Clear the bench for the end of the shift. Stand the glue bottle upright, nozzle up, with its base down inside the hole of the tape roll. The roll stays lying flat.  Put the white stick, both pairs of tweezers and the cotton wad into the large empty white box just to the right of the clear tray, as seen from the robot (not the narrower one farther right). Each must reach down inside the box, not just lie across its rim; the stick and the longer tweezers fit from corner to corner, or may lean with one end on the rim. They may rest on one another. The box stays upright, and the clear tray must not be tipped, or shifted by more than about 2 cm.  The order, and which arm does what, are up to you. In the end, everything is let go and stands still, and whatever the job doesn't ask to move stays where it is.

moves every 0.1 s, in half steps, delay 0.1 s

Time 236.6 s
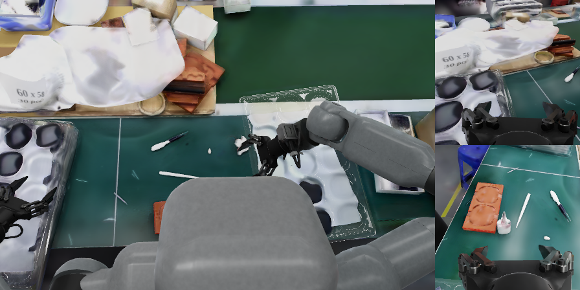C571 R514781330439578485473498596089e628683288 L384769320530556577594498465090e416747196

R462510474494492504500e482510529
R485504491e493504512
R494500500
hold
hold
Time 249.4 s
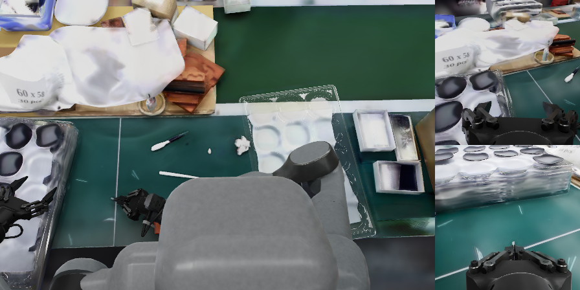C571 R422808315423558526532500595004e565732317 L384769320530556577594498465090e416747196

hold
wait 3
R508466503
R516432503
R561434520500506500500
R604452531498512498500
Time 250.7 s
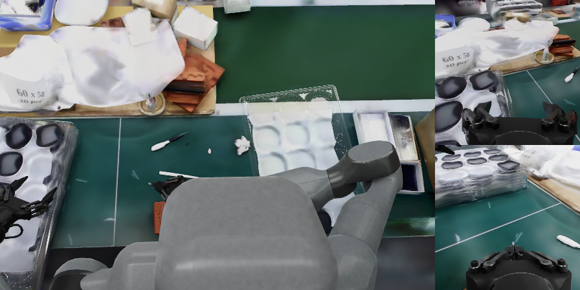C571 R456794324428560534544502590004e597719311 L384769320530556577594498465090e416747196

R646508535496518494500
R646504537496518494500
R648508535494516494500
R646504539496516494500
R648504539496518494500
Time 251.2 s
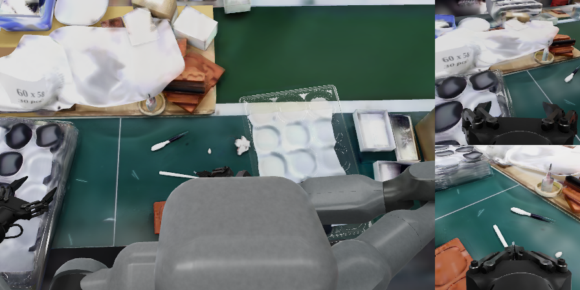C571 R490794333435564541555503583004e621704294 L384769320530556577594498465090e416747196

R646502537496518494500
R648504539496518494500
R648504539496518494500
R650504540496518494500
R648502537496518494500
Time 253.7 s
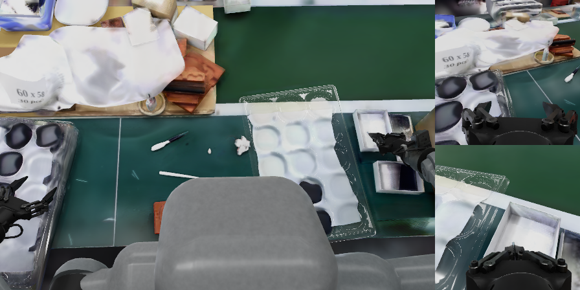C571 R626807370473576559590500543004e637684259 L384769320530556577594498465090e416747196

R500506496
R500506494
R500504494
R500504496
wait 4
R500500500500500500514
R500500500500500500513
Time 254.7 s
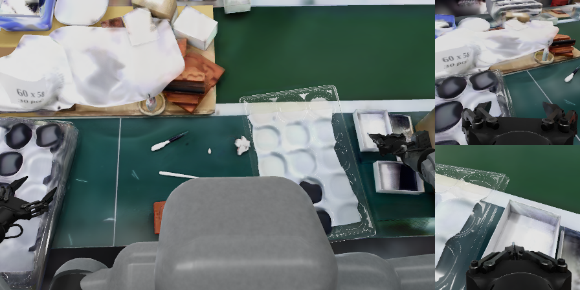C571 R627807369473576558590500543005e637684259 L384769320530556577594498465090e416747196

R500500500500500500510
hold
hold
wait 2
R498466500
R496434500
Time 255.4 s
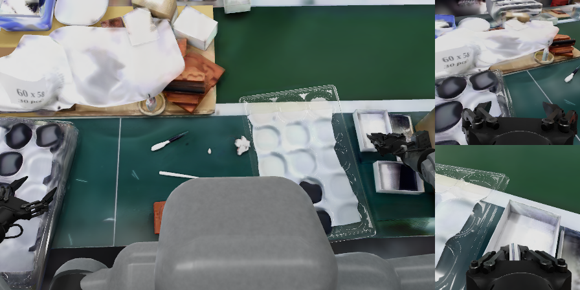C571 R626807368473577558590500543016e637684258 L384769320530556577594498465090e416747196

R462412500502492498500
R425414489500484496500
R389444483500478498508
R377474480500474498509
R370496472498474496506
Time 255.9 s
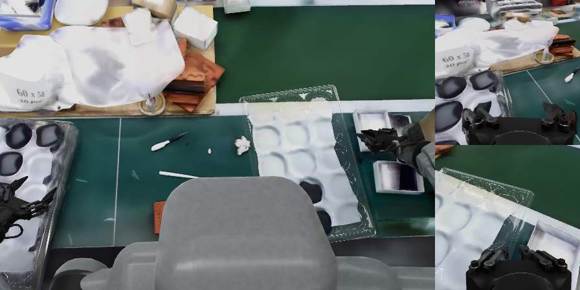C571 R610793364468579552584499554021e638681248 L384769320530556577594498465090e416747196

R367496474498474494500
R364498471498472496500
R363498473498472496500
R366500471496474496500
R361496473496472496500
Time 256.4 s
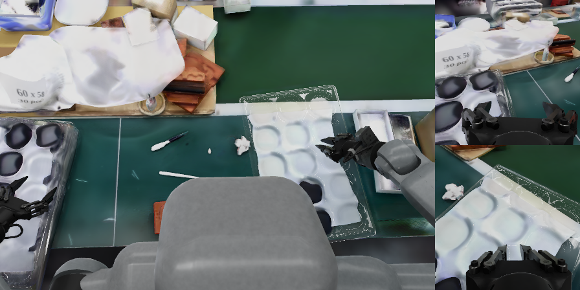C571 R574794355461583539568497573025e638683254 L384769320530556577594498465090e416747196

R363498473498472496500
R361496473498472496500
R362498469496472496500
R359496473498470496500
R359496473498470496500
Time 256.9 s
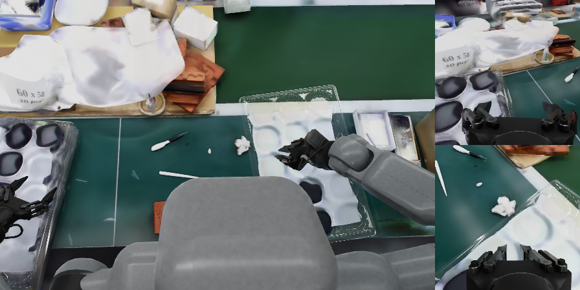C571 R545795347458587527551497586025e635686269 L384769320530556577594498465090e416747196

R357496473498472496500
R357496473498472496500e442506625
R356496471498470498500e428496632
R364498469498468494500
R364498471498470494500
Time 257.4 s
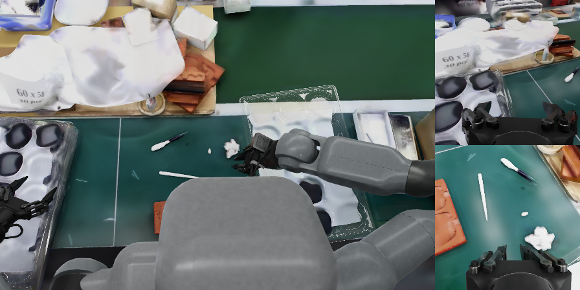C571 R512796339457589514529499596025e622690297 L384769320530556577594498465090e416747196

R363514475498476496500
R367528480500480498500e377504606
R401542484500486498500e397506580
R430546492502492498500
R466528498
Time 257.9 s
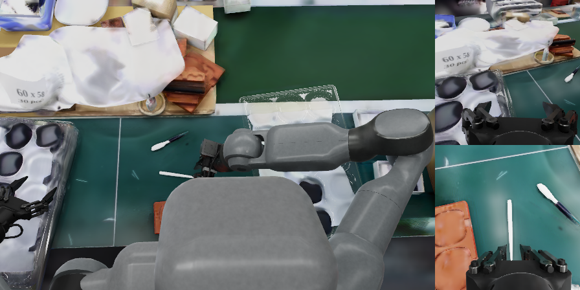C571 R483802334458591506514500599025e598692320 L384769320530556577594498465090e416747196

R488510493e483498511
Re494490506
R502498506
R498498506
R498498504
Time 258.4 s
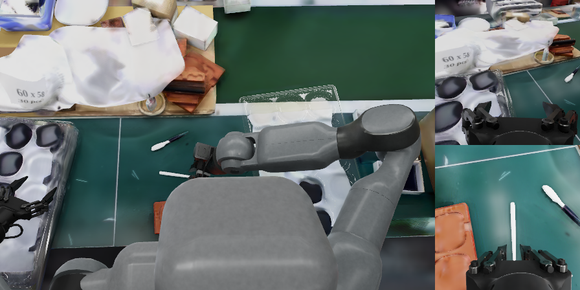C571 R480805333458591506513500599025e593693323 L384769320530556577594498465090e416747196

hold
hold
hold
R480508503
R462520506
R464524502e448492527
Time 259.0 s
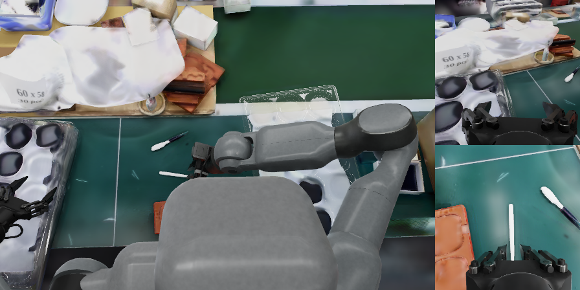C571 R478806334458591506513499599025e591693324 L384769320530556577594498465090e416747196

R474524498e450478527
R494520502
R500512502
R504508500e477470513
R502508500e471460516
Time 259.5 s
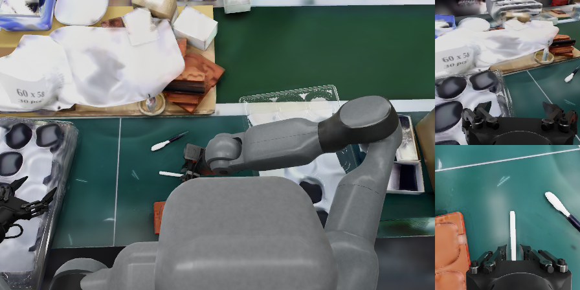C571 R473810334458590506514500599025e583692328 L384769320530556577594498465090e416747196

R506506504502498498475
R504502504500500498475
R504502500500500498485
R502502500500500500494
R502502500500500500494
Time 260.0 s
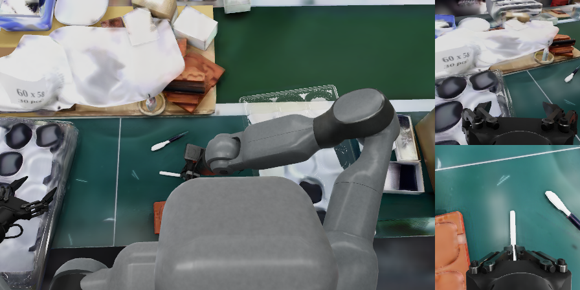C571 R473810334458591506513500599006e580687330 L384769320530556577594498465090e416747196

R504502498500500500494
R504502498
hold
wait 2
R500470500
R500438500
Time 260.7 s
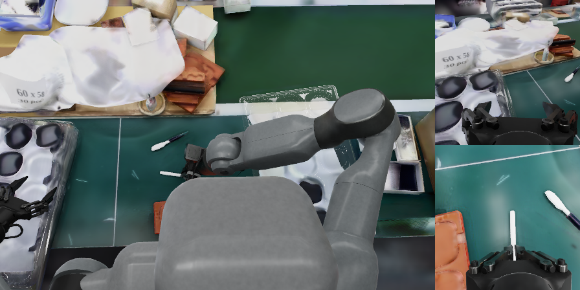C571 R474810334458591506513500599006e581685329 L384769320530556577594498465090e416747196

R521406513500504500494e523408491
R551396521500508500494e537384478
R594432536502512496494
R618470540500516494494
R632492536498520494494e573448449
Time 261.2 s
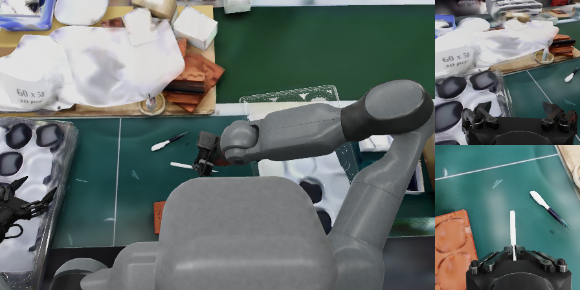C571 R487793337460592507519501598006e591668324 L384769320530556577594498465090e416747196

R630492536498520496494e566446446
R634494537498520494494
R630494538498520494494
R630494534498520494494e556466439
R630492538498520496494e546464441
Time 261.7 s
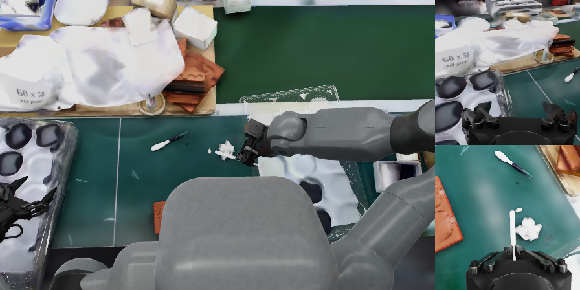C571 R520793344466594510535503594006e608659310 L384769320530556577594498465090e416747196

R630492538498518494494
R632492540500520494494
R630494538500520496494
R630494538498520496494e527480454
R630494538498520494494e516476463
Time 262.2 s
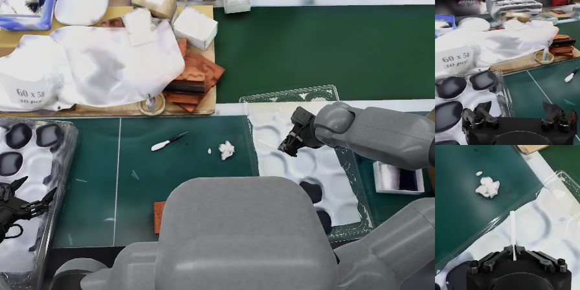C571 R552792351472595512549503587006e619654296 L384769320530556577594498465090e416747196

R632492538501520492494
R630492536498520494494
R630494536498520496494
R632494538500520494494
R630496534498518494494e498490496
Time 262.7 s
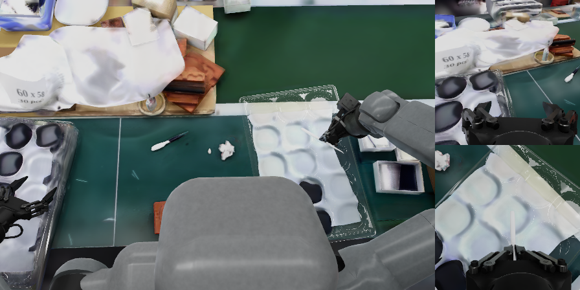C571 R588791360480597514564502577006e623652288 L384769320530556577594498465090e416747196

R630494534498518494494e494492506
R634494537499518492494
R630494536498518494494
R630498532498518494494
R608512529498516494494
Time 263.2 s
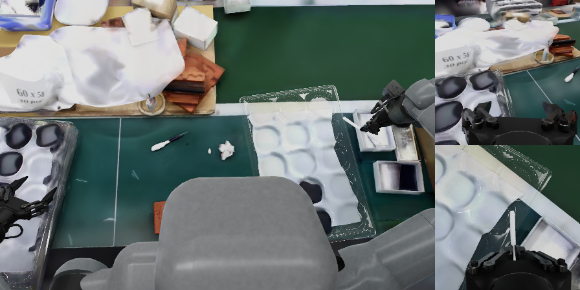C571 R617791367486598514574501567006e622653289 L384769320530556577594498465090e416747196

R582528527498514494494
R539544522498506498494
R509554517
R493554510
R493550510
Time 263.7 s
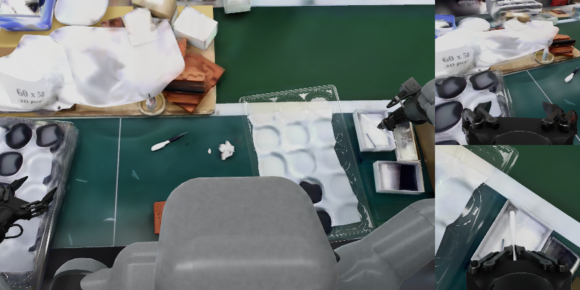C571 R631801372489599513579501561006e620661297 L384769320530556577594498465090e416747196

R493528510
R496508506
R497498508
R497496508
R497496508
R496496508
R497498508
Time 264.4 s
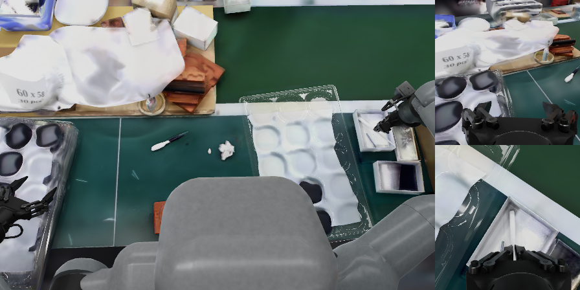C571 R630805373489599513579500561006e619665299 L384769320530556577594498465090e416747196

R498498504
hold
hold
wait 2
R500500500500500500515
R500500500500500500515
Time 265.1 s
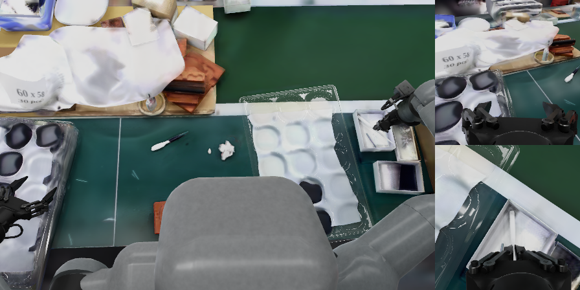C571 R630805373489599513579500561007e619665300 L384769320530556577594498465090e416747196

R500500500500500500512
hold
hold
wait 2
R494468500
R488436499
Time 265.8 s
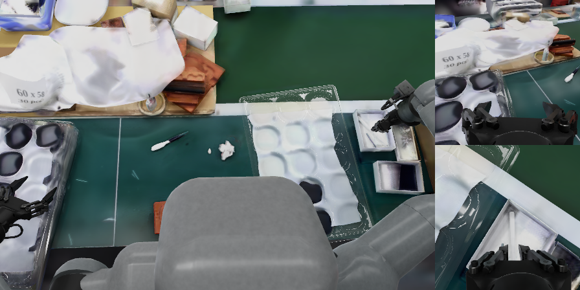C571 R630804373489599513579500561020e619664299 L384769320530556577594498465090e416747196

R442432500504488504500
R398448498505476510500
R372474492503472512514
R368492492503472510514
R362500491503472510510
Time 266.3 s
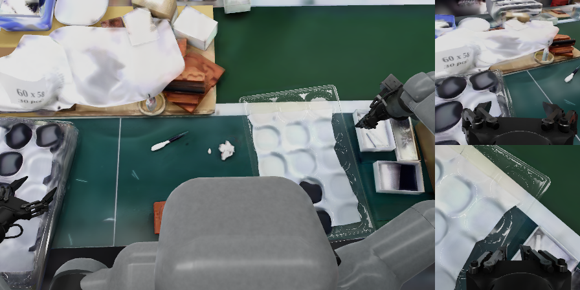C571 R610793372482597513569503573028e620655295 L384769320530556577594498465090e416747196

R362500491503472512500e491502513
R364502491503470510500e489506519
R362504491503470510500
R360504489501470512500
R363506487501472510500
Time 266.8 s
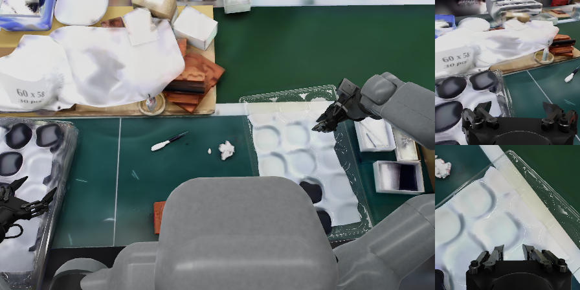C571 R571793370468594510545506589034e615655301 L384769320530556577594498465090e416747196

R365506487501472510500
R361506487503470510500
R365506487503470510500
R363506485501470510500e457522547
R365506487501470510500e453526547
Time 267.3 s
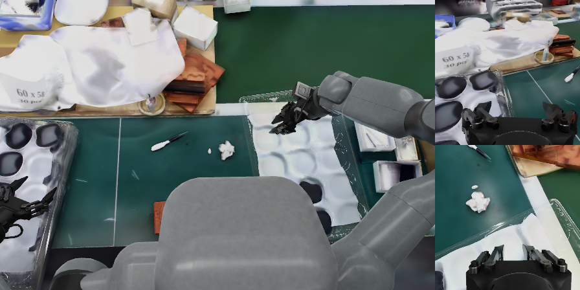C571 R541793368459591505524506597034e606656311 L384769320530556577594498465090e416747196

R361506487501470510500
R363508485501470510500
R361506485503470510500
R365506485503470510500
R363506487503470510500
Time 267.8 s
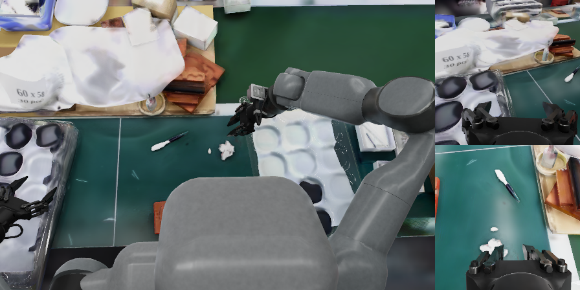C571 R507794366450587496498504600034e591662323 L384769320530556577594498465090e416747196

R363508487501470510500
R361508485501470510500e419546537
R367522484503476508500e420558533
R369536482501480508500
R401548482500488504500
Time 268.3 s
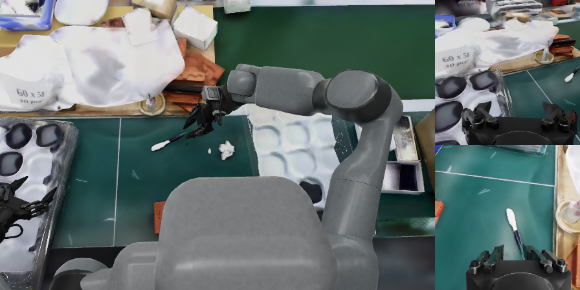C571 R474796364445582486475500597034e572672332 L384769320530556577594498465090e416747196

R429552483
R465534488e480544503
R486514493e500526500
hold
hold
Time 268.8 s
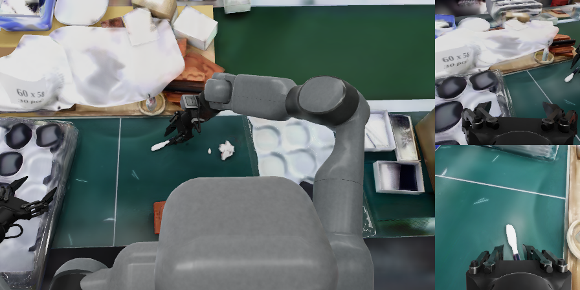C571 R462804361445582484471499596034e562682334 L384769320530556577594498465090e416747196

hold
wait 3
R482510493500490500500
R465522486500482500500
R463528486500486500500
R475530488500494500500e484544499
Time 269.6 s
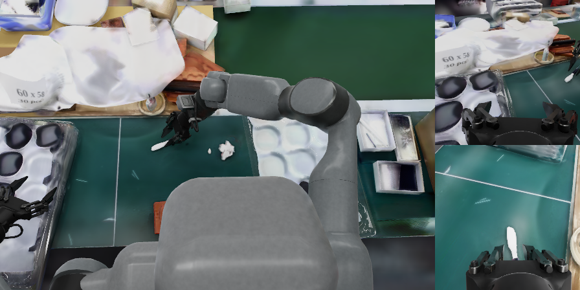C571 R458806360446582480465499594034e559685335 L384769320530556577594498465090e416747196

R490522493e504538496
R494510496
R500504500498500500472
R500500500500500500472
R498500500500500500481
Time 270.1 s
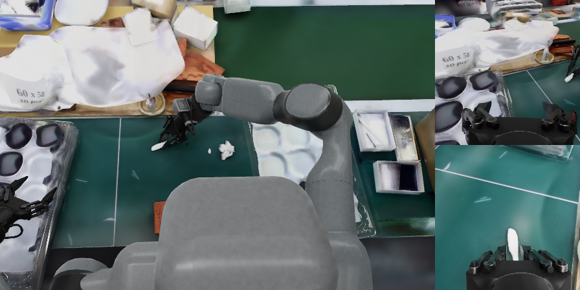C571 R456810359447582479463500593020e557690334 L384769320530556577594498465090e416747196

R498500500500500500491
R498500500500500500491
R498500498500500500491
hold
hold
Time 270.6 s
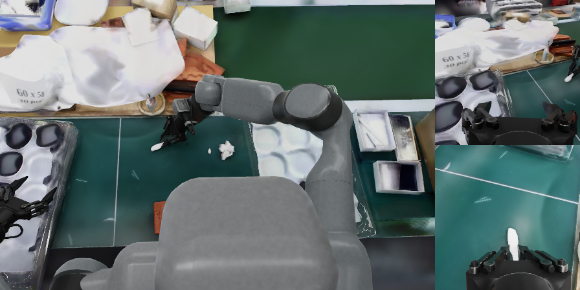C571 R456810359447582479463500593016e558690334 L384769320530556577594498465090e416747196

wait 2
R500466500
R502432500
R541412513502510500490
R581414517502518500490e613444481
R619448522500526500490e636466467
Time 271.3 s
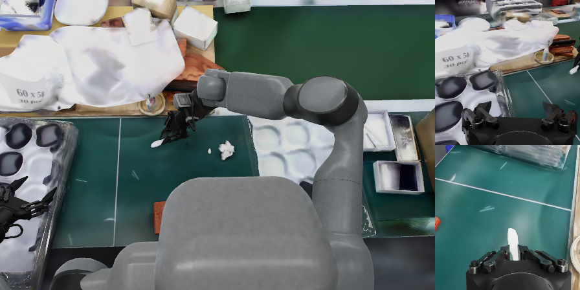C571 R463797359447583482468500595016e568681332 L384769320530556577594498465090e416747196

R633476524500532502490
R645496519500532502490
R647498517500532500490
R645498517498534500490
R643496519500534500490
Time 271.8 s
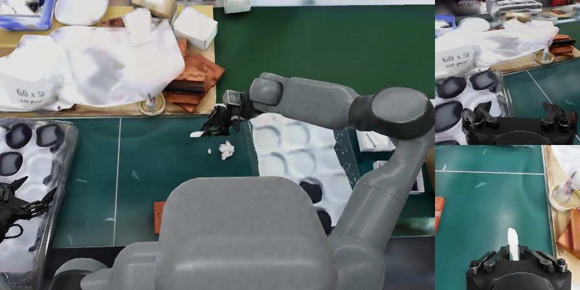C571 R492793363443582496492500600016e596676322 L384769320530556577594498465090e416747196

R645498519500532500490
R645498517500532500490
R645498519500534500490
R643498517500532500490
R643498517500532500490
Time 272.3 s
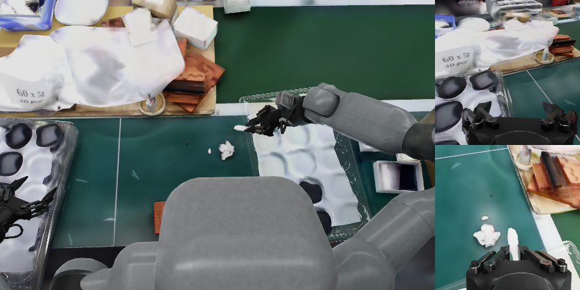C571 R527793368444582512520500598016e618675303 L384769320530556577594498465090e416747196

R643496515500532500490
R643498515500532500490e554514411
R643498515500534500490e545516415
R643498515500534502490
R643498515500532502490
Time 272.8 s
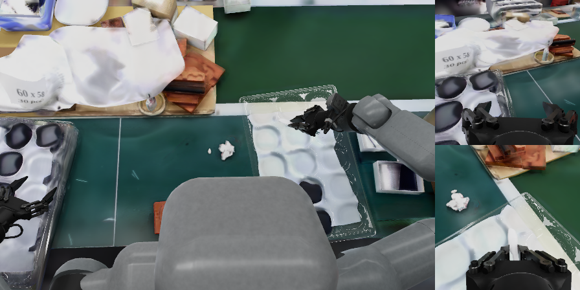C571 R562792372449582526546500589016e630676283 L384769320530556577594498465090e416747196

R643498515500534500490
R641498515500534500490
R641498513500532500490
R643500513500532500490
R641500513500532500490
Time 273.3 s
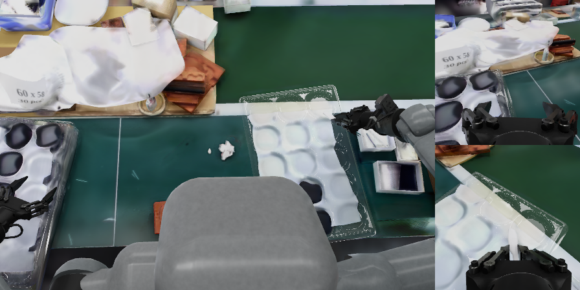C571 R596792377458582540569500573016e635678270 L384769320530556577594498465090e416747196

R641500513500532500490
R614518507500526500490
R588536504498518500490
R548556497496508498490
R518564495
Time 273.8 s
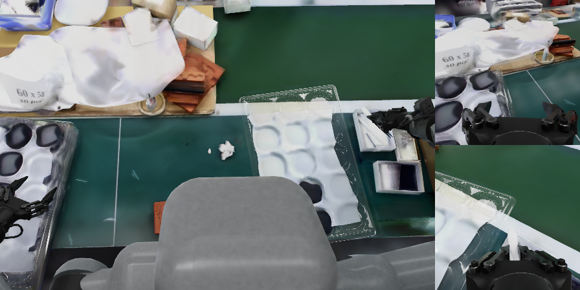C571 R625796381468581549583500555016e635680270 L384769320530556577594498465090e416747196

R503566492
R503562492
R503538492
R501516492
R502502498
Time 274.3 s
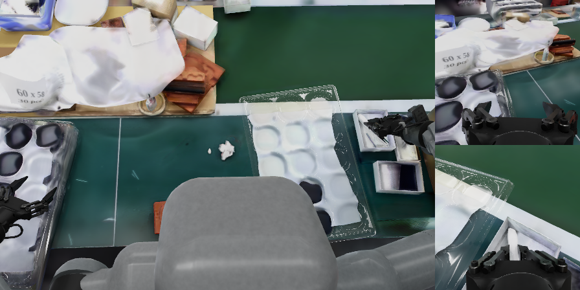C571 R625807380468582548583500556016e633682277 L384769320530556577594498465090e416747196

hold
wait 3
R502502498500500500515
R502502498500500500515
R500502498500500500512
hold
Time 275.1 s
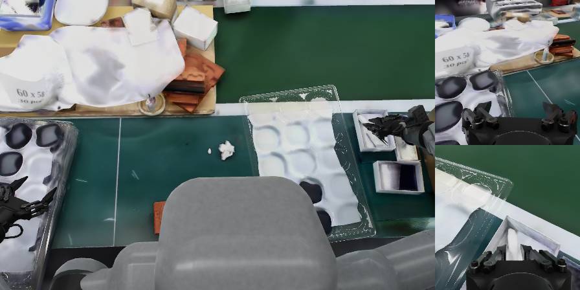C571 R625807380468582548583500556028e633682276 L384769320530556577594498465090e416747196

hold
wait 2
R498466500
R496432500
R456416499502488500500
R416418495502476496500
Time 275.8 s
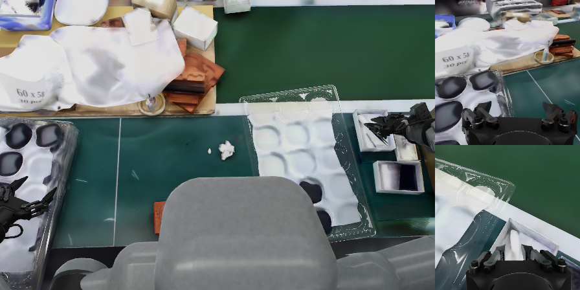C571 R622799377468584544581499559030e635680272 L384769320530556577594498465090e416747196

R382446489500466496540
R369472486500460496540
R365492477497460492538
R363494475497460492519
R361494475497458492508
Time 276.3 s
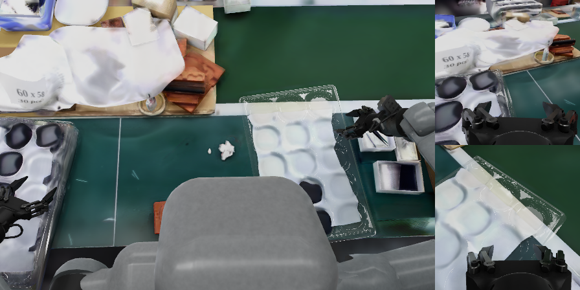C571 R591793372461587531557496582077e634677272 L384769320530556577594498465090e416747196

R365498473497458492500
R363498473495456492500
R364500471495458492500
R364500471495458492500
R364498471497456490500
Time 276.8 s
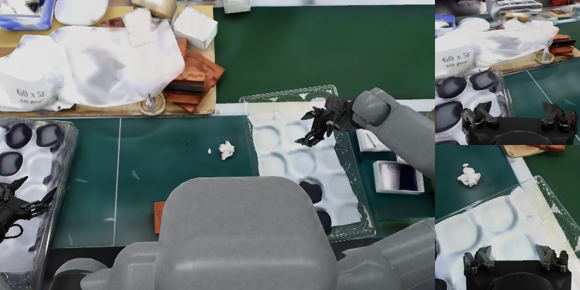C571 R562793365460591515528497596079e628673286 L384769320530556577594498465090e416747196

R361498473497456490500
R360498471495456492500e430492594
R366516471497462492500e424506591
R369532476498470494500
R401544478498482496500
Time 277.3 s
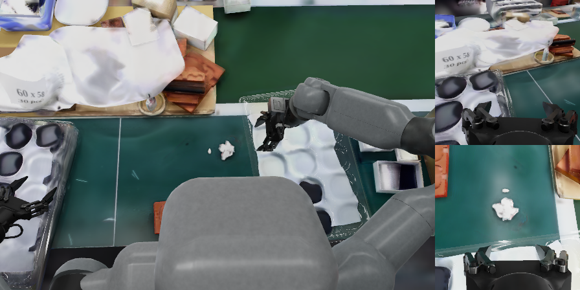C571 R529795358465594499494499600079e613671307 L384769320530556577594498465090e416747196

R429546487498494500500
R466530492
R488510497
R498498504
R498498506
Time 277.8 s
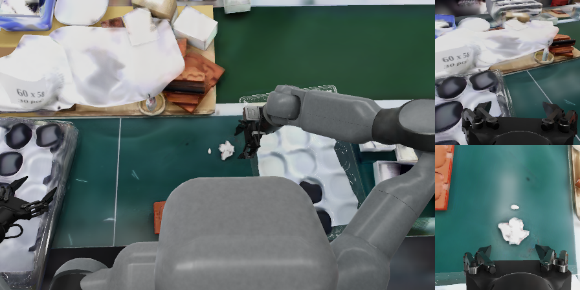C571 R517802355466594496489500599079e604675316 L384769320530556577594498465090e416747196

R498498504
R498498504
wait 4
R480512499
R460524495
R461528489
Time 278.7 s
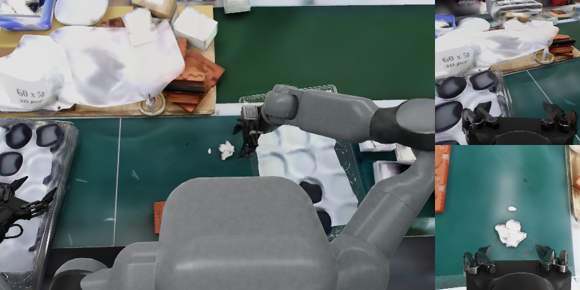C571 R515803356466594497489500599079e603676317 L384769320530556577594498465090e416747196

R472526492
R484522497
R490520497
R496512498500500500460e488498507
R498504498500498500460e492492505
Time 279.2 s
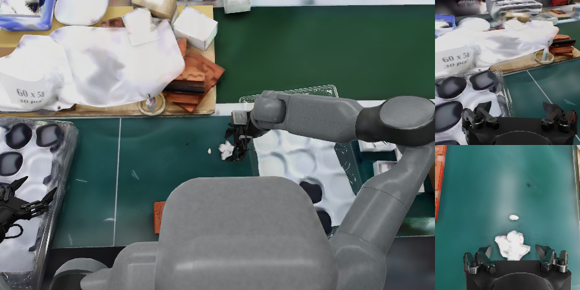C571 R509809355466594496489500599073e598680321 L384769320530556577594498465090e416747196

R504502500500498498460
R502500500500500500466
R502502498500500500467
R504502498500500500467
hold
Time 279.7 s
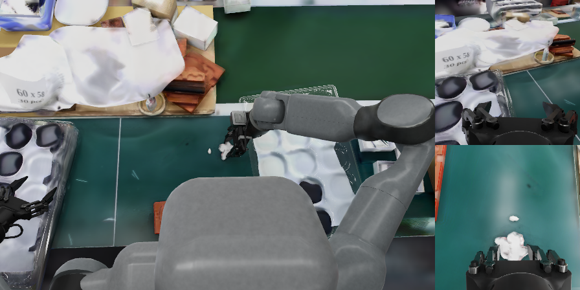C571 R509809355466594496488500599049e597679321 L384769320530556577594498465090e416747196

hold
hold
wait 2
R502466500
R504432500
R543418513500510500490
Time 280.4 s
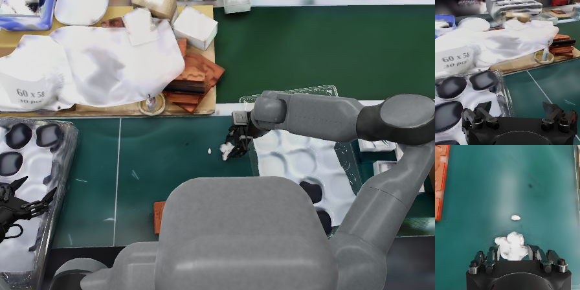C571 R510806354466594496488500599048e600677320 L384769320530556577594498465090e416747196

R583424523502518500490
R620456530502526500490
R634484529500528500490
R639496527498528500490e563488430
R638496529500530500490e554490433
